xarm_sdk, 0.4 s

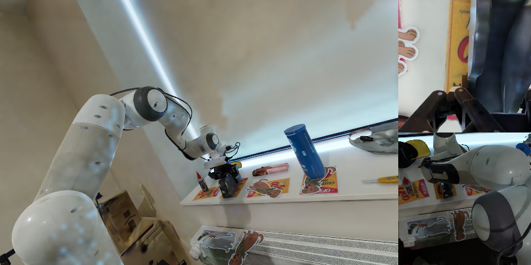R 646 198 32, 0 0 -100, -25 97 0, 54. Camera 44 -459 400, 64 77 -4, 67 -59 -45
arm.set_servo_cartesian([646.1, 197.8, 31.7, -179.7, -0.1, -165.3])
arm.set_gripper_position(522)

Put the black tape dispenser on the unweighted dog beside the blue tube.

arm.set_servo_cartesian([644.2, 197.0, 46.0, -180.2, -0.3, -164.8])
arm.set_gripper_position(132)
